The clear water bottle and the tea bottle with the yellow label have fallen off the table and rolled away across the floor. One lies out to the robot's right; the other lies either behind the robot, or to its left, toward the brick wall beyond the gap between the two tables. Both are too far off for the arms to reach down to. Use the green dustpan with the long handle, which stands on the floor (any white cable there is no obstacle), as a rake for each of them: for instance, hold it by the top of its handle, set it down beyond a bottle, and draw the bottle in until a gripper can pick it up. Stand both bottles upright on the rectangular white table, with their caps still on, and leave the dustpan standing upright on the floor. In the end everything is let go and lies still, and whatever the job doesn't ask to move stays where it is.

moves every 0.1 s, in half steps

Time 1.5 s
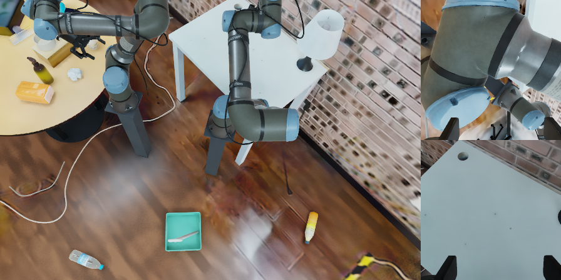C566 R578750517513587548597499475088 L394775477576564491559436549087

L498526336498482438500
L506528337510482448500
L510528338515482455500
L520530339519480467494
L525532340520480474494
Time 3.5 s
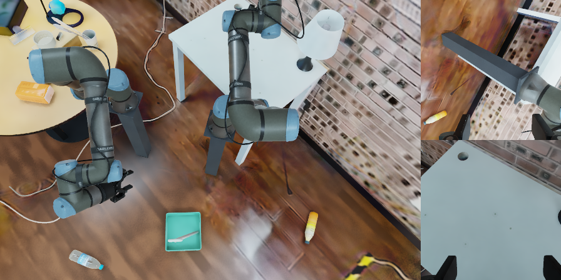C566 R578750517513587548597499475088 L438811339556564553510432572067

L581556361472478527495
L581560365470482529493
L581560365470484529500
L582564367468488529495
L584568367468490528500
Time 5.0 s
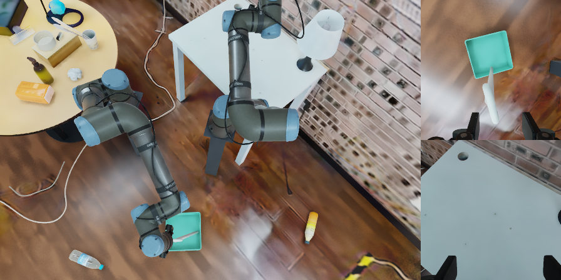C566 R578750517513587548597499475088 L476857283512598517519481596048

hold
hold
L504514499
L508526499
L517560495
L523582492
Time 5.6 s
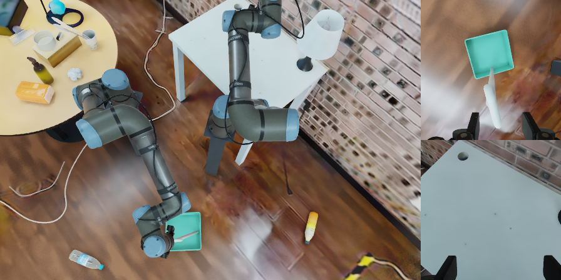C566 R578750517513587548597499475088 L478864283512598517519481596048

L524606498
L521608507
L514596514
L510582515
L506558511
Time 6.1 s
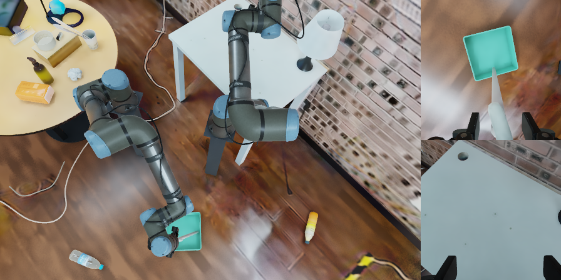C566 R578750517513587548597499475088 L482884284512598517519481596048

L508544509
L503520504500498500460
L502508502500498500460
L500498500500498500460
L500496500502500500467
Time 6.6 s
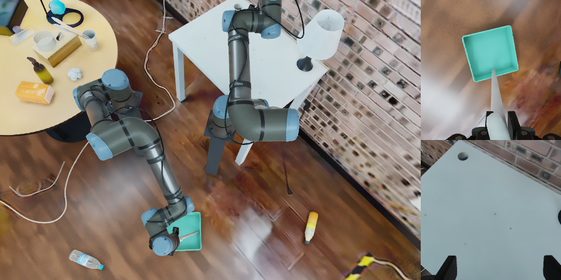C566 R578750517513587548597499475088 L482888285512598517518481597017

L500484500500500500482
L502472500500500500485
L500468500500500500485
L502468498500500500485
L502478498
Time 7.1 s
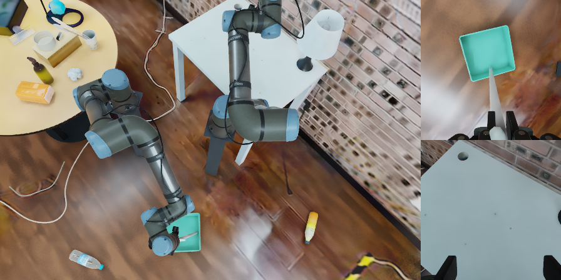C566 R578750517513587548597499475088 L482883286512598518518481596011

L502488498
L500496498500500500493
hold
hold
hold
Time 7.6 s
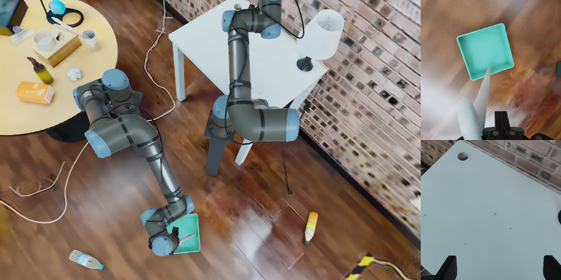C566 R578750517513587548597499475088 L482882285512598518518481596000

hold
hold
L500490498
L500482498
L495458495
L493442493
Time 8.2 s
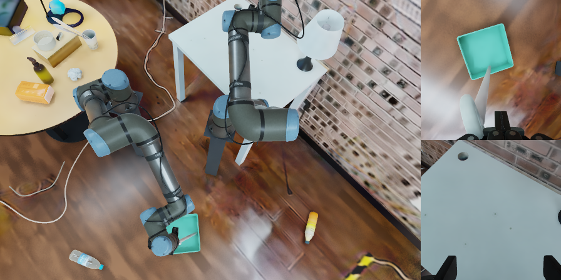C566 R578750517513587548597499475088 L482878285512598518518481596000

L489420484500500498514
L489414480500498498508
L486424466500494500537
L485442458500490500525
L487466460500492500539
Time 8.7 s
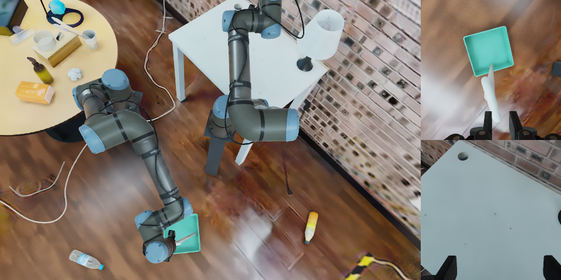C566 R578750517513587548597499475088 L479862278512598517514481597027

L490482473500494500527
L496496490500498500515
hold
L498506502
hold
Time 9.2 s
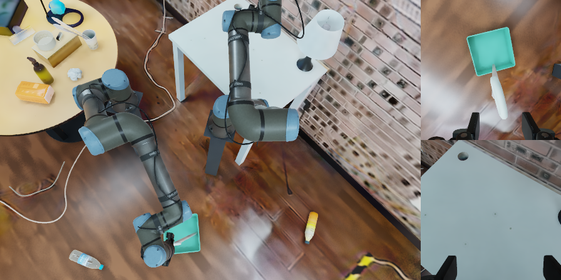C566 R578750517513587548597499475088 L478860275511598517512481597048

hold
L501514504
L503524506
L506552511
L508574515
L509596519
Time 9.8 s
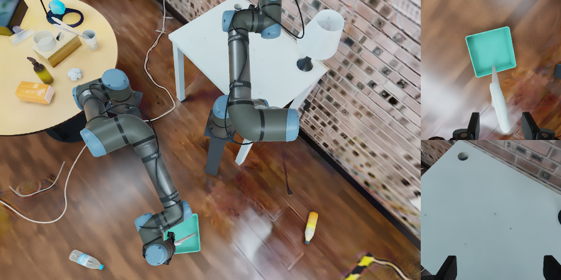C566 R578750517513587548597499475088 L479870277512598517512481597048

L509600519
L509588517
L508572515
L508550511
L506540509
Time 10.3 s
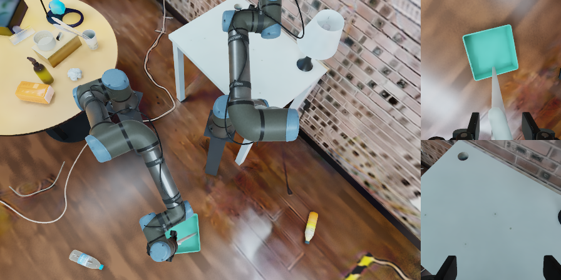C566 R578750517513587548597499475088 L480886280512598517512481597048

L505520505500500502460
L503508504500500502460
L502498502500500500460
L500494500500500500467
L500482500500500500483
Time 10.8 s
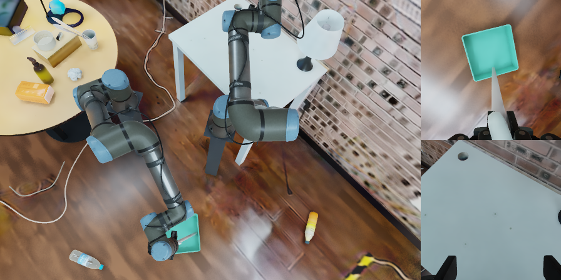C566 R578750517513587548597499475088 L481888281511598518513481597015

L500470500500500500485
L502464498500500500485
L502468500500500500485
L500480498
L502486498
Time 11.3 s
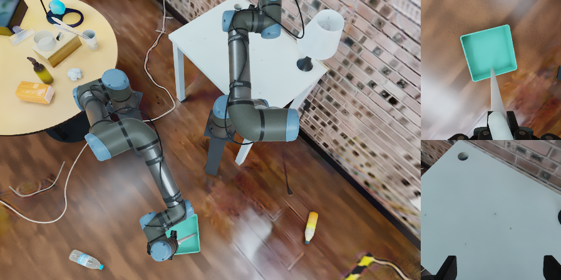C566 R578750517513587548597499475088 L481883281511598518513481597015

L502496500
L502496500
L502496500
L502496500
hold
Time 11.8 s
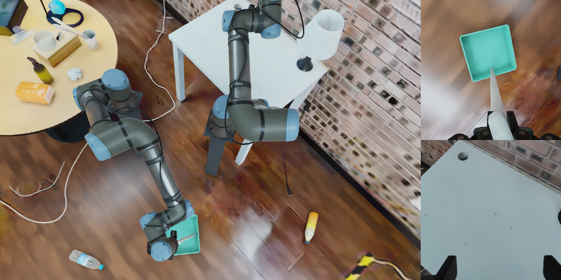C566 R578750517513587548597499475088 L481882281511598518513481597015

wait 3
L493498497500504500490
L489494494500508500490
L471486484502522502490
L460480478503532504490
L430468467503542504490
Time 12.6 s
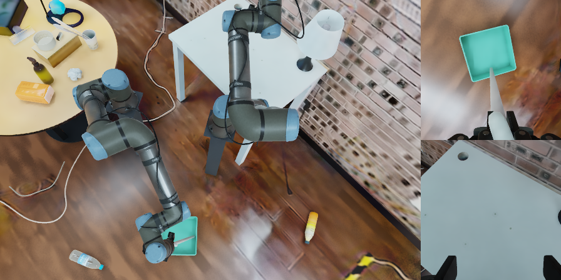C566 R578750517513587548597499475088 L475880278512598517527480594015

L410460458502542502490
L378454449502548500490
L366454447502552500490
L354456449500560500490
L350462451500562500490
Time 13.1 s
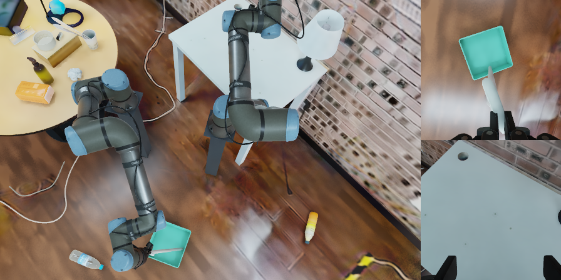C566 R578750517513587548597499475088 L447870267517598512562479575005

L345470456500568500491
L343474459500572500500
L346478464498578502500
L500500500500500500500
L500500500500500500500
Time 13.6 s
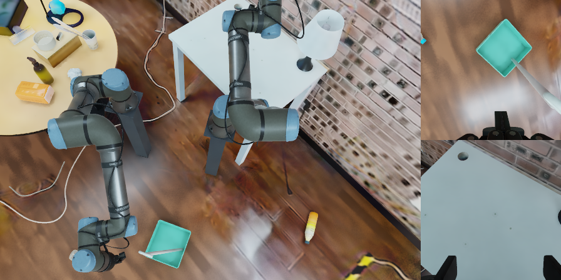C566 R578750517513587548597499475088 L424865261520598505586480548000

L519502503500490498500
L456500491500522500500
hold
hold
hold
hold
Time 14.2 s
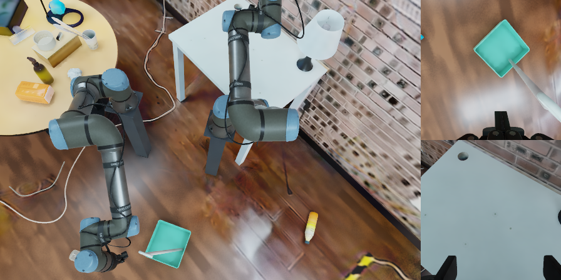C566 R578750517513587548597499475088 L423865261521598504587480545000

L506502501500496500540
L515500504500490500540
L532496509500478500540
L546494511498468500535
L565488514498454498523
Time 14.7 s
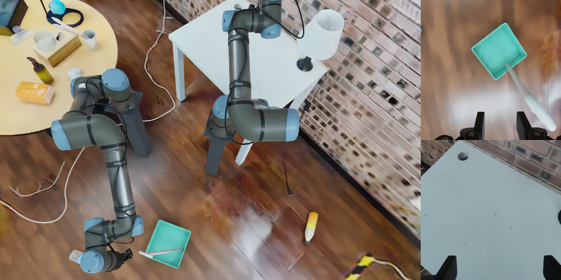C566 R578750517513587548597499475088 L429864262520598507579480558042

L576484516496446499511
L574482516496448499500
L563486514496456501500
L542488507498472500500
L529492505498480500500
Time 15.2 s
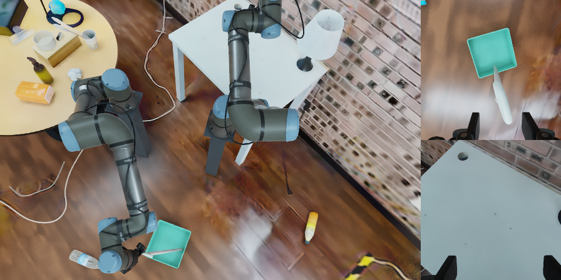C566 R578750517513587548597499475088 L443861265517598511555481581048

L512498502500492498500
L506500501
hold
hold
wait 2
L498512502
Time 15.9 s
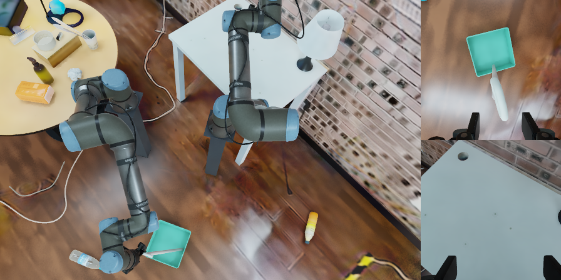C566 R578750517513587548597499475088 L444861265518598511553481583048

L501522504
L508550509
L512570512
L516590514
L516594512
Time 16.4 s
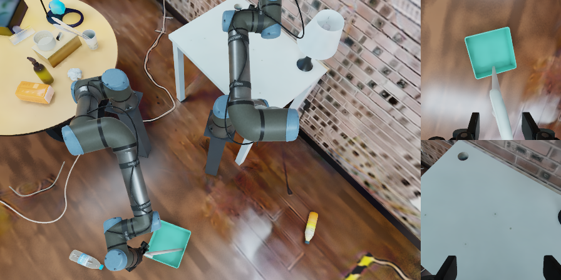C566 R578750517513587548597499475088 L446875267518598511553481583048

L516584510
L513570508
L511548506
L509538505
L507516503500500502460
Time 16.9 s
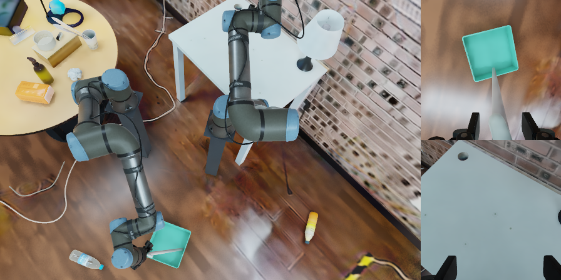C566 R578750517513587548597499475088 L448888269518598511553481583048

L504506501500500502460
L502494500500500500460
L502492498500500500468
L502480498500500500483
L502468498500500500485
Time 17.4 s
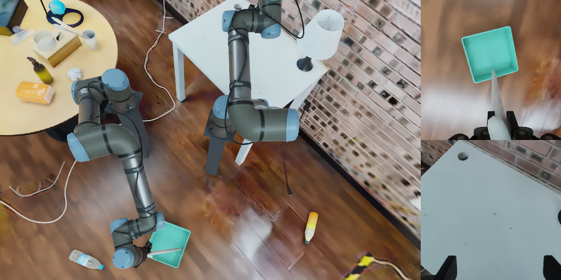C566 R578750517513587548597499475088 L448887269517598512553481582015

L504462497500498498485
L504464497500498498485
L502478498
L501484496
L502492498
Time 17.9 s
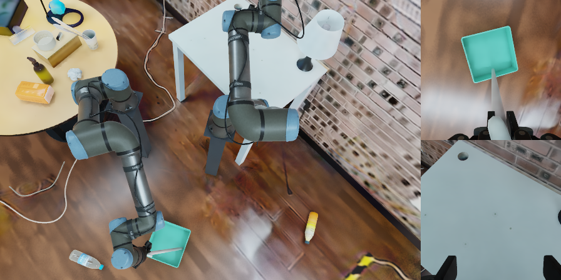C566 R578750517513587548597499475088 L448883269517598512552480583015

L502492498
L502494498
L502494498
L502496498
L500496498
hold
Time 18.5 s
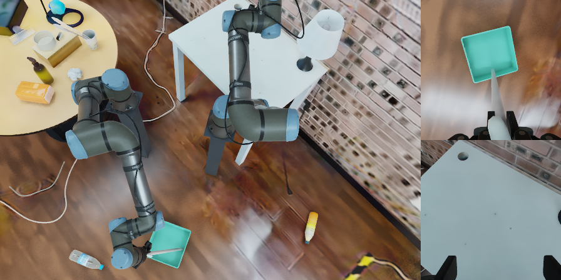C566 R578750517513587548597499475088 L448882269517598512552481583015

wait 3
L498498498500506502490
L493496497500510502490
L483488493501522504490
L476484492503528504490
L457476487503536506490
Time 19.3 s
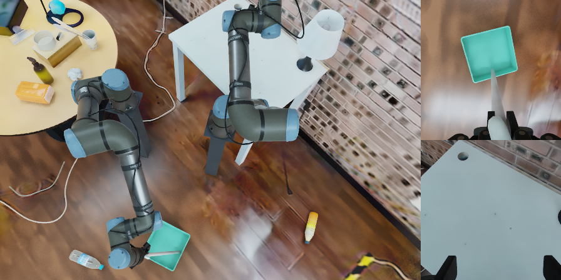C566 R578750517513587548597499475088 L445880268517598510564481575015

L447472486505538503490
L420460479502542502490
L401456478502542500490
L374452474500550500490
L362456474500558502490
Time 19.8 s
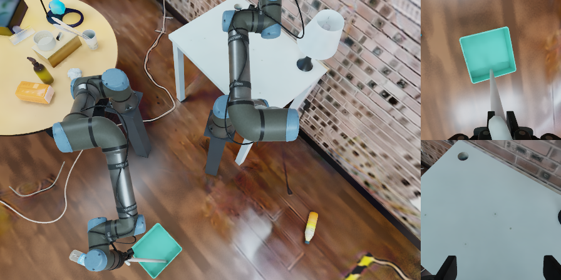C566 R578750517513587548597499475088 L424870263519598506586481548015

L352462475500568502490
L350470476500572502490
L355476481498576500490
L362480484498578500490
L373484490498578502490
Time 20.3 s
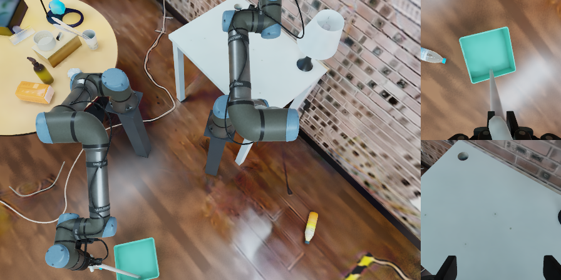C566 R578750517513587548597499475088 L391864258518598494598482493015

L379488491500578502490
L390492494500578502490
L393494493500578500490
L400494496500580500490
L402496498500578500490
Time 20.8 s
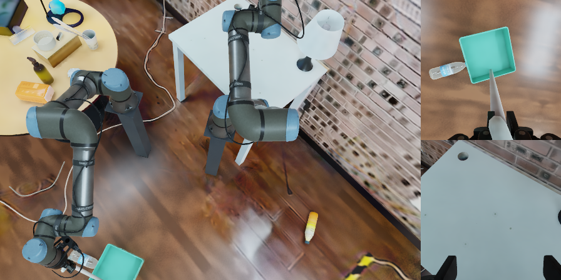C566 R578750517513587548597499475088 L367862256510598485575483437015

L408496497500578500490
L410496496500578500490
L413500498500578500490
L413504500500578500490
L415506502500578498490
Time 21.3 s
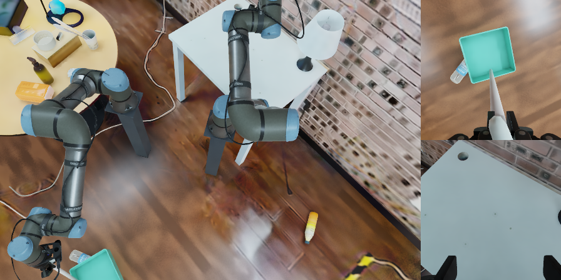C566 R578750517513587548597499475088 L347860256500598481525482405015

L415506502498580498490
L415506502496578499490
L413504502496578501490
L419506503494570499490
L424506504494564501490
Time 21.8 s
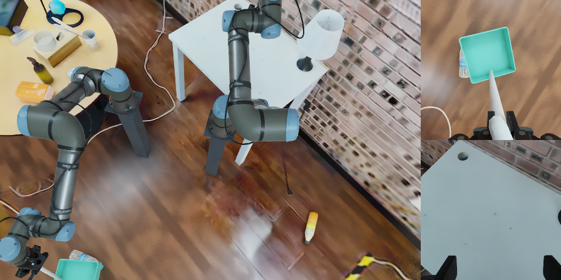C566 R578750517513587548597499475088 L328860256489597481466478408015

L438508502494550501490
L445504501494542503490
L464508502496526501490
L474506502496518501490
L490506500500508500490
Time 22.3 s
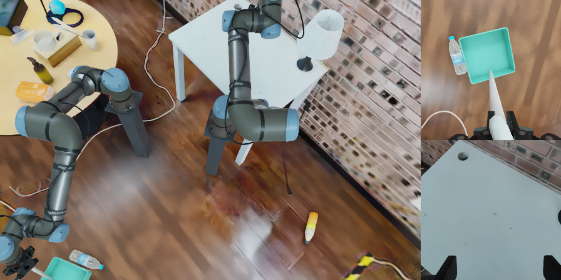C566 R578750517513587548597499475088 L318860256483597480445474421015

L496506501
L498506502
L500506502
L500506500
L500506500
L500506500
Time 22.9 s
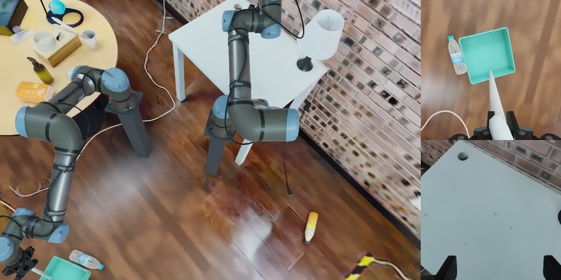C566 R578750517513587548597499475088 L318861256483597481444474421015

L502502502
hold
hold
hold
hold
R507504493498502500500 L501498494496500501490
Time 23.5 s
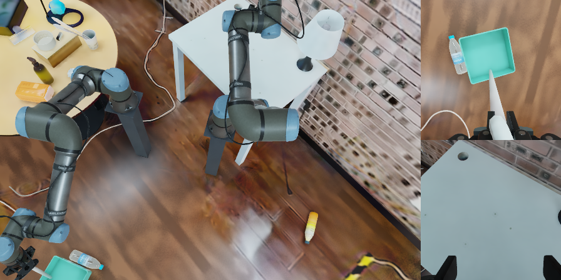C566 R578750517513587548597499475088 L318861256483597481444475421015

R514506486498506502500 L504498489492500503490
R533516464495514505500 L508514487490500504490
R546522446491520510500 L511530490492500503490
R568534420488530512500 L508560499
R580538406486536512500 L508586511
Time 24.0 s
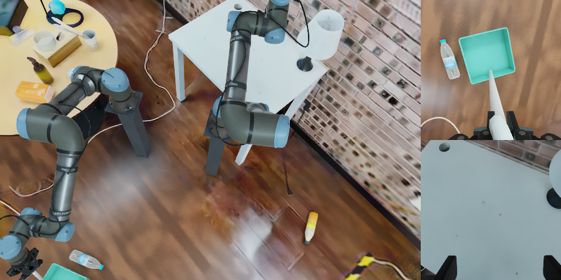C566 R588754506514590541592503461088 L319867254481595476444469423015

R592544392486544512500 L508594523
R593544386486548512500 L511588529
R594548383487550510500 L518562546
R592548382487550510500 L523538555
R590546382489550508500 L534512582504500497490
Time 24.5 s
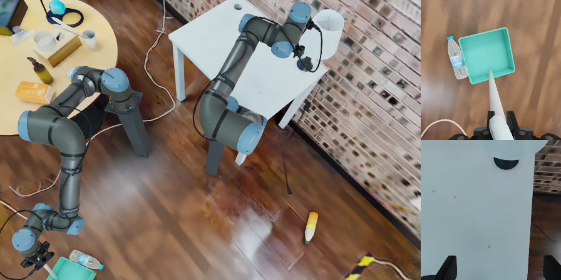C566 R609764480519595525570504429088 L323882264481595476444470423015

R590546380489550508500 L539498593508500497490
R588544378491550506500 L549498612510500496490
R587544376491550506500 L551500615510500496490
R585544377492550503500 L550502622506500497490
R585544377494548503500 L550502622506500497490
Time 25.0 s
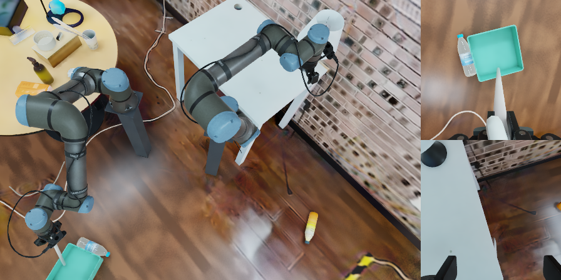C566 R629774452522597510537501407088 L333882289483597482444475421015

R585542375496548501500 L550500622
R583542373496546501500 L550500620
R580542371498544498500 L550500620
R578542372500542498500 L550500618
R578538372503540495500 L549500616
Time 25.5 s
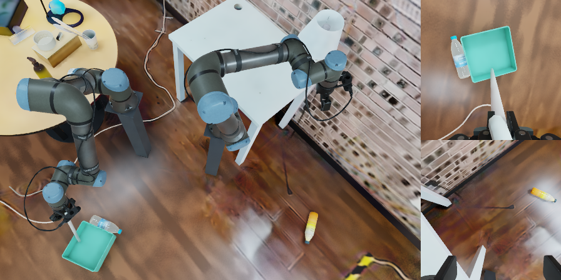C566 R647784423524597500503500400088 L345882316484597483443476421015

R578538372503540493500 L547500612
R577536374505538491500 L539500593
R573534379507536491500 L531500578
R560528397507528491500 L521500551
R551524415505522491500 L514500536
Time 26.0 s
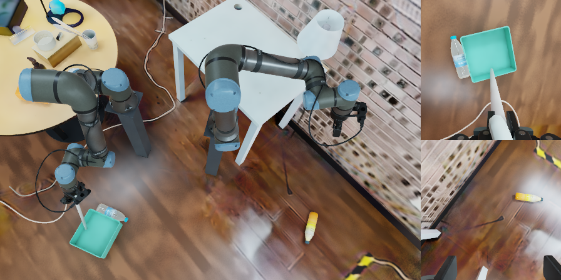C566 R663791397530595497476504403088 L352882334484597483443476421015

R533516444503512493500 L507500515
R524510462503508495500 L503500506
R510502484
R505500493
hold
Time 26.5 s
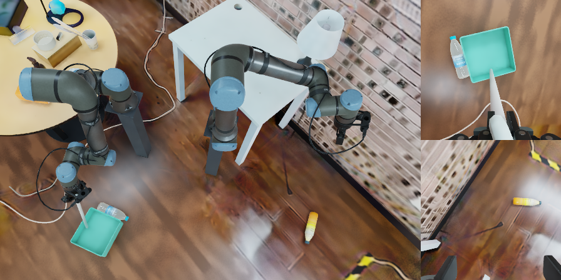C566 R667793390532595497471507404088 L353882335484597482443476421015

hold
L507500495
L514498488
L532494471498498502490
L546492458497500505490
L571488440496498503490
L588486431
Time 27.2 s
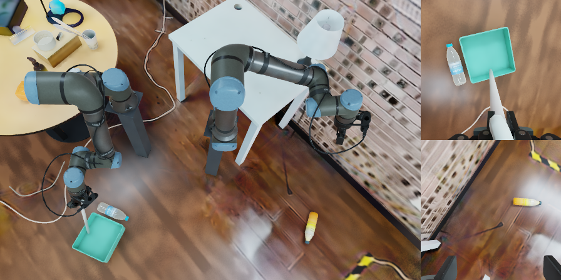C566 R667793390532595497471507404088 L363880326482597481444474421015

L613482423502492500490
L627482423504486499490
L641482432506482499490
L645484442506482497490
L651486457506484499490
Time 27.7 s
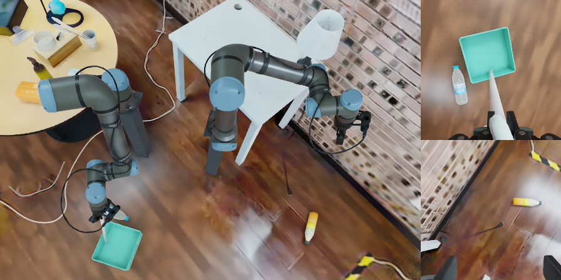C566 R667793390532595497471507404088 L393875310485597482453477415015

L652488463504486499490
L657494479504492499490
L658498484
L658502497
L658504501502500500490
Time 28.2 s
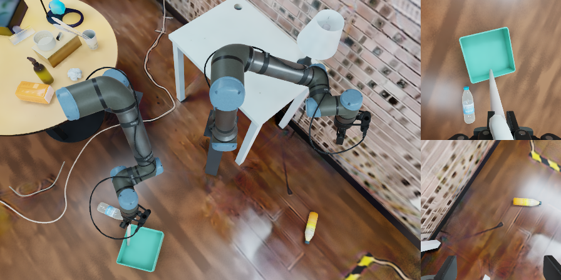C566 R667793390532595497471507404088 L429874306487598483457479412015

L656508511502496500490
L656512515502490500490
L656516523502476500490
L656518523502466500490
L647520529502448502490
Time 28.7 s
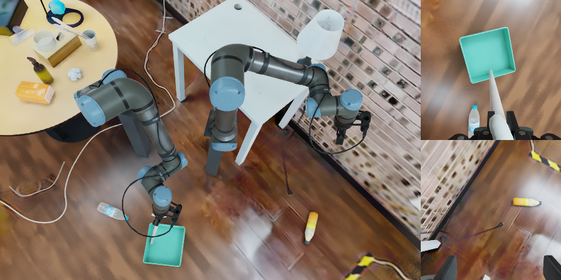C566 R667793390533595497471507404088 L464876310490598482472480406015

L638522528502436502490
L620522527500424500490
L607522525500422498490
L586518520498424500490
L572516521498428502490
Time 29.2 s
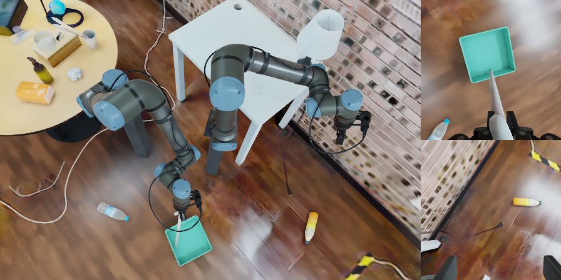C566 R667793390533595497471507404088 L490880315501598479528480406015

L553510514496440503490
L541510514496450503490
L524518510497468505490
L518524509499476504490
L507526505498492502490
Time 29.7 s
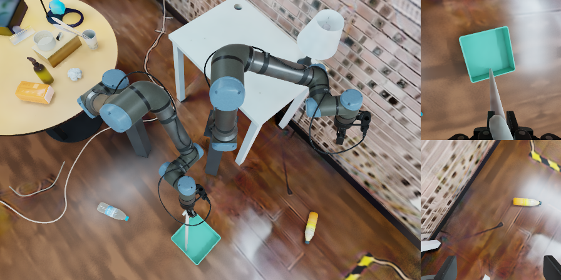C566 R667793390533595497471507404088 L497884318505597478556479420015

L502524502500502500490
L498516500500506500534
L496512503500502500534
L498504500500500500534
L498504500500500500524
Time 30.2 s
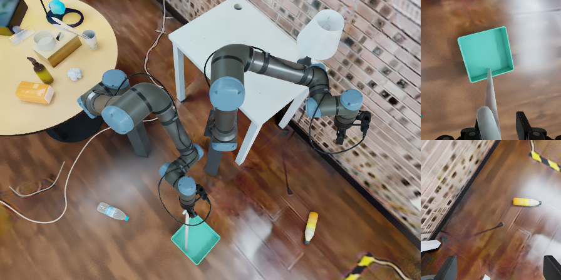C566 R667793390533595497471507404088 L497886317505597477555478419042

L498504500502500502512
L498504502
hold
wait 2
L498490502
L499478504
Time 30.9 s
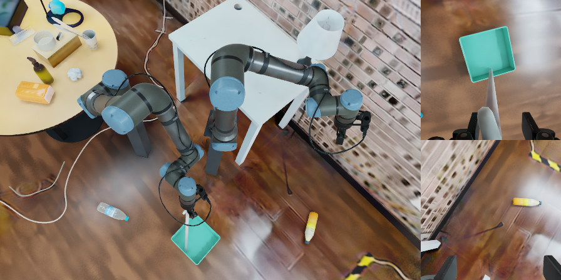C566 R667793390533595497471507404088 L497886318504598478555480419048

R489504496500498502500 L498446512
R478506489501496504500 L497422517
R447514476505490505500 L494388527
R424518468507488507500 L493368530
R389526453512482510500 L477374532500504498500
